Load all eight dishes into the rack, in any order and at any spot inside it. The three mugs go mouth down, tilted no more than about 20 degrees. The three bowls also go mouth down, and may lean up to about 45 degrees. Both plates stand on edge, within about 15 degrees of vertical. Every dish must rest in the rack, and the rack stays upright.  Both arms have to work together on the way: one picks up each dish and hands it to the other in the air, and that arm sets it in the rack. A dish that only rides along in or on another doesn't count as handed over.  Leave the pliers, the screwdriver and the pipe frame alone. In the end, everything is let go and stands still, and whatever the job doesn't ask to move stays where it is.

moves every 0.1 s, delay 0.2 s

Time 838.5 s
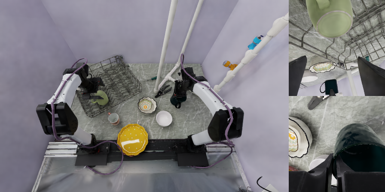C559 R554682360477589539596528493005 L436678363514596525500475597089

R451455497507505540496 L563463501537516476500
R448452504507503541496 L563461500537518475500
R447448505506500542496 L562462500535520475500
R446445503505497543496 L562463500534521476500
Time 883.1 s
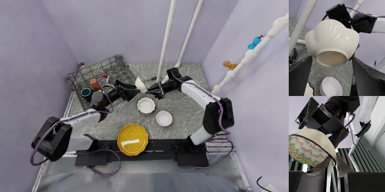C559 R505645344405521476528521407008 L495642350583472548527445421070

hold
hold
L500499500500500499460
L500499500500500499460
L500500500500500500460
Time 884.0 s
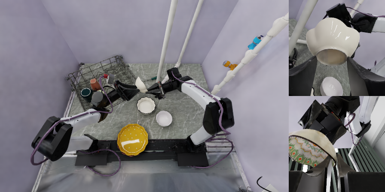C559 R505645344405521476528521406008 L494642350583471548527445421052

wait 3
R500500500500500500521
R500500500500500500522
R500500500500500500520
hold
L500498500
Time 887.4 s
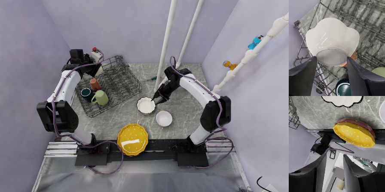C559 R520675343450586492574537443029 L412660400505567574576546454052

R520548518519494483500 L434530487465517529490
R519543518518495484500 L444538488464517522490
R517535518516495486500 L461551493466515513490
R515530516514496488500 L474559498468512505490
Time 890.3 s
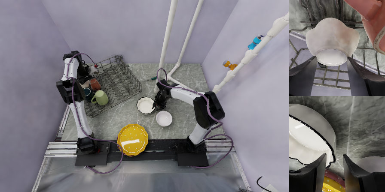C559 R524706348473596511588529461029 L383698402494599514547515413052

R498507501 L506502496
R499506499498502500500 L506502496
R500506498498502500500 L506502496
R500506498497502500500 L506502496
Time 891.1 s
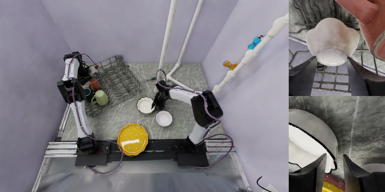C559 R523709349473596511587529461029 L383700401495599511547512412052

L502495500
L501494501
L501494501
L500494501
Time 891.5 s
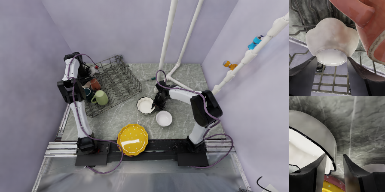C559 R523709349473596511587529459029 L384701401496599510547511412052

L500494501
L500494501
L500495501
L500496501
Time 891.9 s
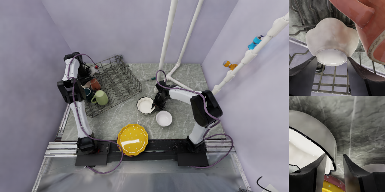C559 R523709349473596511587529459029 L384700401496599511547511413052

L500498500
hold
hold
hold
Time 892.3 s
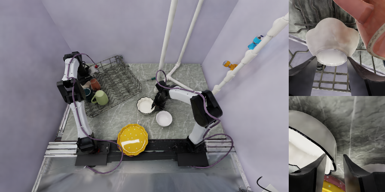C559 R523709349473596511587529459029 L384699401496599512547512413052

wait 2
R500500500500500500471 L500501500499500500514
R500500500500500500471 L500501500499500500513
R500500500500500500482 L500501500500500500512
R500500500501500500495
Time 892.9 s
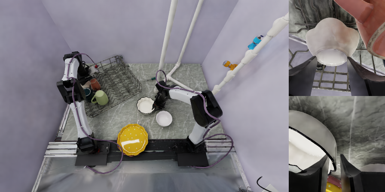C559 R523709349473596511587529459012 L384699401496599512547512413057

R500500500501500500495 L500501502
R500500500501500500495 L500502502
L500501501
R500496500 L500493501502500501500
R500492500 L500485500504500502500
R500482499501499500495 L506470495507499501500
R501472497502498500495 L512458490509499501500
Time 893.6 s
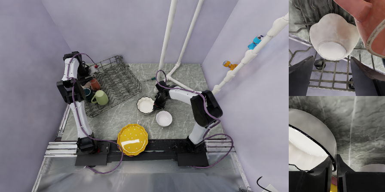C559 R523709349473596511587529459006 L384698401495599512547513413064

R501460494504496501495 L526455484510497498500
R499449495508494502495 L539458482511496494500
R497441494512491504495 L556470476507494488500
R496439492514488505495 L566481472503493483500
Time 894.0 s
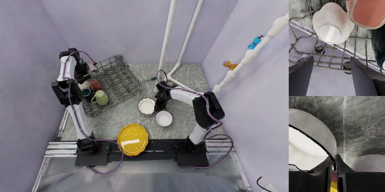C559 R525706345475597508587526459006 L387685396494598520549520415064

R494443493516486506495 L570488467499492480500
R491448494516485505495 L571492461496491478500
R484455501517484505495 L570492454493490478500
R478458507518483505495 L569491448491489477500
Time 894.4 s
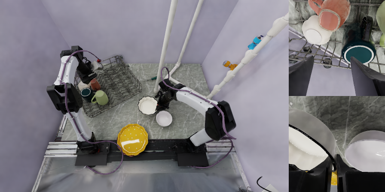C559 R526691340471594516590533471006 L408674386507596526556517419064

R469462517519484506495 L570493448488489476500
R463463524520485507495 L571495449486489476500
R458466529519486507495 L575499455482488475500
R455470533519487507495 L578502459479488474500
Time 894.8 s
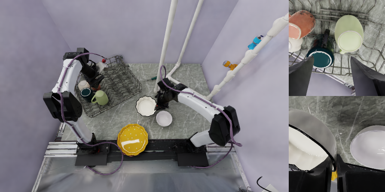C559 R522686339468593520593535486006 L425669373522595523564504423064

R459476532516490507495 L581502462475487474500
R465479528514492507495 L581500463472486474500
R474479523512495507495 L577497463471487477500
R479478521511497507495 L571495463470488479500
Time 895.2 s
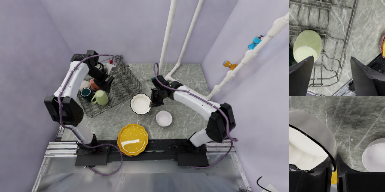C559 R513683343464590524593537501006 L451666361542590511569476431064

R481478519510498507495 L556497469473490484500
R482479518510498507495 L542499475476491487500
R482479518510498507495 L525503485482494492500
R482479518510498507495 L514506492486496495500
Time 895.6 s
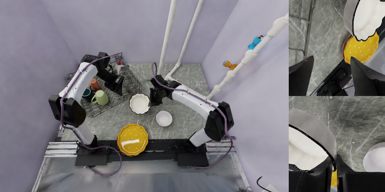C559 R512683344464590525593537502006 L468663352556583499568453444064

R483480516509498506495 L508508495489498497500
R487486512506499505495 L507510497491499497500
R493494507503499502495 L506510498492500498500
R499501502 L506510498493500498500
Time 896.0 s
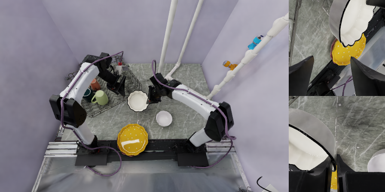C559 R508677348458585531590542507006 L471662351559581497569448450064

R501503499 L505510499494501499500
R502502498 L503507498495501499500
R502500498 L502504498
R502500498 L500501498
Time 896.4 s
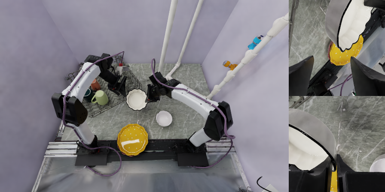C559 R507677349458585532590542508006 L472663351560580493568445452064

R502500498
R502500498
R501500498
R501500498
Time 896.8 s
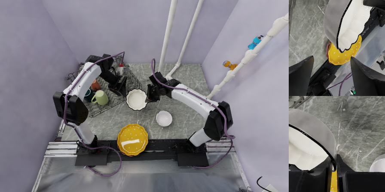C559 R507677349458585532590542508006 L472664350560579491568443454064

R502500499
R501500499 L503505500
R501500499 L506509500502501500500
L512516500503502499500
L517519502504501498500
L520519505506500498500
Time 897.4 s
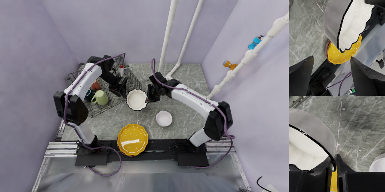C559 R508678348458585531591542508006 L473667348559580488568442454064

L521517507506499498500
L521515508507498498500
L521514509507498498500
L520514508507497498500
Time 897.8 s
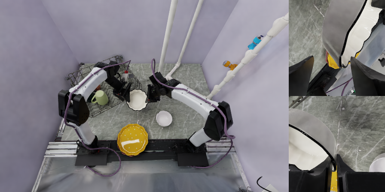C559 R508678348458585531591542507006 L478675347559579485566442453064

L519513509507497498500
L515509510506497498500
L512505511506497499500
L508500512506497499500
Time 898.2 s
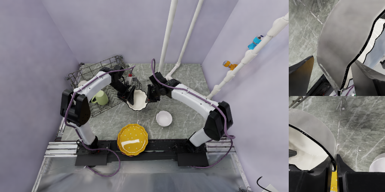C559 R508678348458585531591542507006 L484682345560579486566442452064

L504500510505497500500
L502499508504498500500
L501499507504498500500
L501499507504498500500
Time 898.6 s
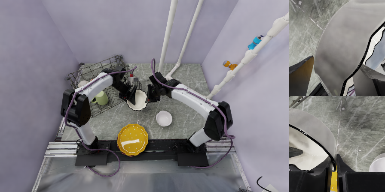C559 R508678348458585531591542507006 L485682346561578488565442452064

L501499507504498500500
L500498507504498501500
L500497505503499501500
L499497503
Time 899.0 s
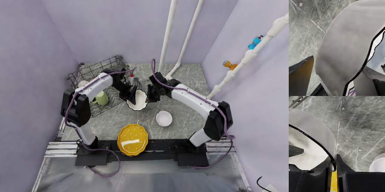C559 R508678348458585531591542507006 L486682347561578489566442452064

L499497502
L500497502
L500496501
L501496501
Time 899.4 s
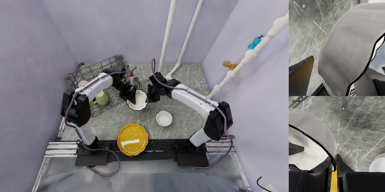C559 R508678348458585531591542507006 L485683348560579490567443452064

L501496501
L501496501
L501497501
L500498501
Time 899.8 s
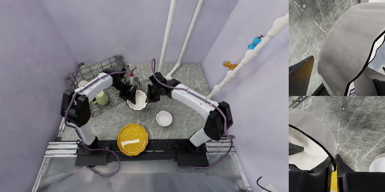C559 R508678348458585531591542507006 L485683348560579491567444451064

L500498501
L500498501
hold
hold
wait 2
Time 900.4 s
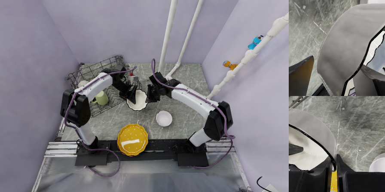C559 R508678348458585531591542507006 L486682348560579491567444451064

hold
L500500499500500500460
L500500499500500500460
L500500499500500500460
L499501500500500500470
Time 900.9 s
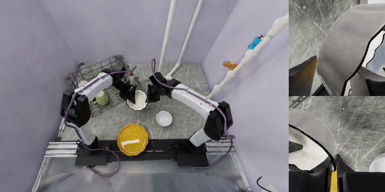C559 R508678348458585531591542508006 L486682348561579491566444451042

L499501500500500500470
L499501500500500500470
L499501500
hold
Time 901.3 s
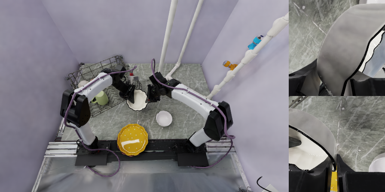C559 R508678348458585531591541508006 L486682348561579491566443451031

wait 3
R500500500500501501523
R500500500500501501523
R500500500500501501521
R503504498 L501500498
R505508496498500497500 L502500498
R505509496497500496500 L502500498
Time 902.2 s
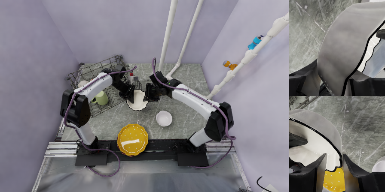C559 R506675349455583533589545508028 L485682349560580492567445451030

R505509496497500496500 L502499499
R508502494497500496500 L502498499
R512495492498500497500 L502498500
R518480488498500497500 L501497511506502499490
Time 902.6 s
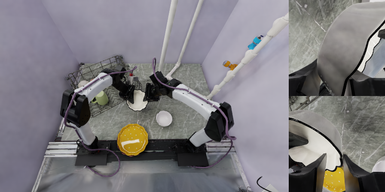C559 R507675349456583533589544508028 L485682348559580492568445451030

R522466485 L500496523512504500490
R525463482499499497500 L496491546524508501490
R527470479498499494500 L493486567534510503490
R524492478494498489500 L488481586543511506490
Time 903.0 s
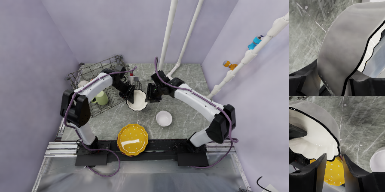C559 R510668346456584533590544507028 L485682350560580493565447446030

R520509479492497485500 L484482596546510510490
R517523481491497482500 L479486596545509514490
R516530483491496480500 L476486597545509516490
R514537483491495478500 L473487598546507518490
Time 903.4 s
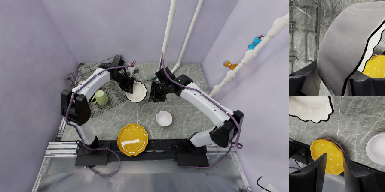C559 R515664341461588529592539506028 L482675371558580518559475423030

R513540483491495476500 L469486600547506519490
R514540484491495475500 L466483601548504521490
R515541484491495474500 L464478602549503523490
R517540484491495474500 L461470601550501525490
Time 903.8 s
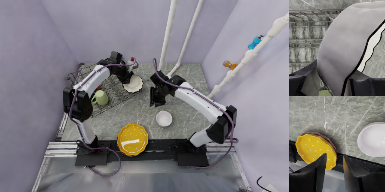C559 R517672336474594520597525507028 L476675390551577538552507415030

R517537484492495475500 L458463600551499526490
R518534484493495476500 L454460596550496528490
R518533485493496476500 L451460592550494529490
R519529486493496477500 L446467584548491531490
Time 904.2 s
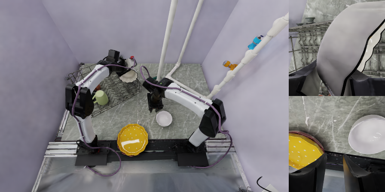C559 R518684332494599510599505511028 L466672414538566565539553424030

R519527486494497478500 L443473576546489531490
R518520488495498482500 L440481563543486531490
R516515490497498485500 L440484554541483531490
R515510493497499487500 L447490543537483526490
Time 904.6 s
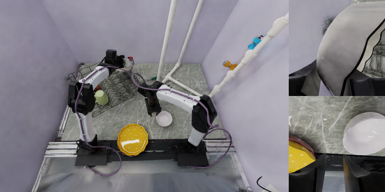C559 R520691329508600505599491515028 L454671433523547585521583448030

R515508494498499489500 L455493534534484521490
R514507494498500490500 L465491525528486514490
R513504495498500491500 L472488518524488510490
R512504494498500491500 L478478513521489505490
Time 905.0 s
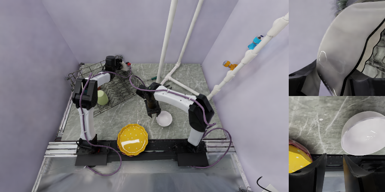C559 R520693328511599504598488515028 L443680442508533594503594466030

R512504494498499491500 L481471510519491502490
R511504495498499493500 L483471508516491501490
R508502497499499495500 L483474507514491500490
R505501499 L483479506512491500490
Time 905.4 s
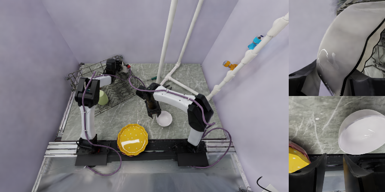C559 R522694327517599503597483516028 L442680444506526596499596474030

R503501499 L483480505511491500490
L485481505511492499490
L488483504509494499490
L492485504508496499490
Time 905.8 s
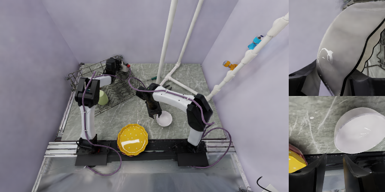C559 R523694327519598503597481516028 L440678444503524597499597476030

L497486503506498499490
L501488502505499499490
L503492502503500499490
L504495501
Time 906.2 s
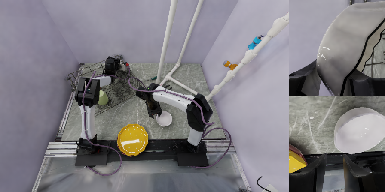C559 R523694327519598503597481516028 L437676445498518598500598482030

L504497501
L504498501
L503499501
L503499501
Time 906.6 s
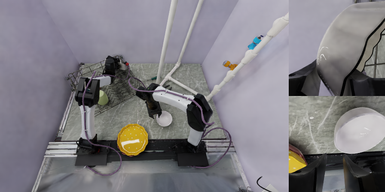C559 R523694327519598503597481516028 L437674445497516599501599484030

L502499501
L502499501
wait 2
L500503500
L500503500
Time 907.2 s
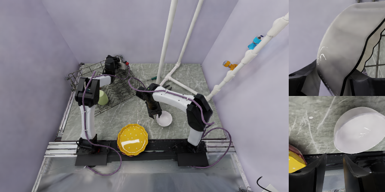C559 R524694327519598503597480516028 L437673446497515599501599485030

L500503500
L500502500
L500502500
hold
hold
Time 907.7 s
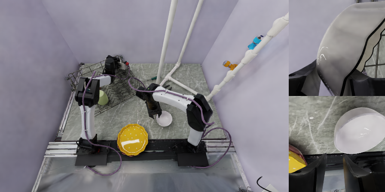C559 R523694327519598503597481516028 L437674446497516599501599484030

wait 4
R500504499 L500503499
R501508498 L499507499
R503515497499501500500 L499515499
R503520497 L499521498
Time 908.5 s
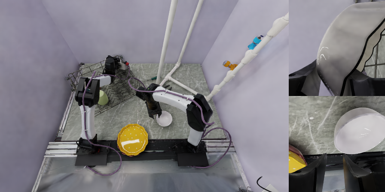C559 R524694327519598503597480516028 L437674446497516599501599484030

R502523499 L499523498
R500523501 L499522496
R499521504501501502500 L499519495
R498518505502501503500 L499518494
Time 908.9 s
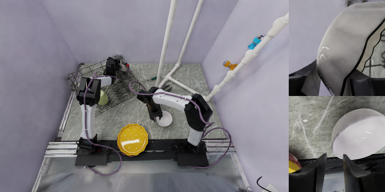C559 R526701325521598501596479517028 L437680446497517598500598483030

R498513505502501503500 L499516494501501500490
R498509505501501503500 L499515494
R498505505 L500512494
R498502504 L501510494
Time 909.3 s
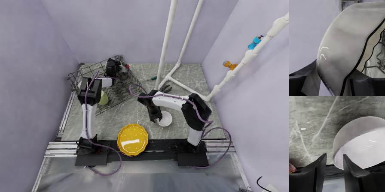C559 R526706325521598502596479517028 L437682446497516599501599484030

R499501503 L501508494
R500500502 L501509494
R500500502 L500510494
R501500502 L500510494
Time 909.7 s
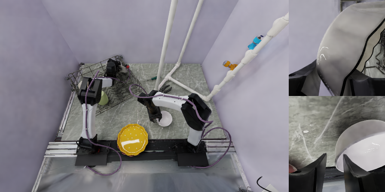C559 R525707325519598503597481516028 L437683446497516599501599484030

R501500502 L501509495
R501500502 L501504497
hold
L500497500
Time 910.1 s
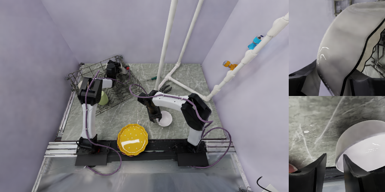C559 R525707325519598502597481516028 L437686445498517599501599483030

L500498500
hold
hold
hold
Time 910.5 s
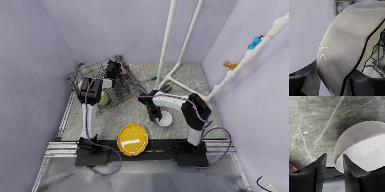C559 R526707325519598502597481516028 L437685445498516599501599484030

R500500500501500500472 L500500500500500500526
R500500500501500500472 L500500500500500500526
R500500500500500500482 L500500500500500500525
L499504500
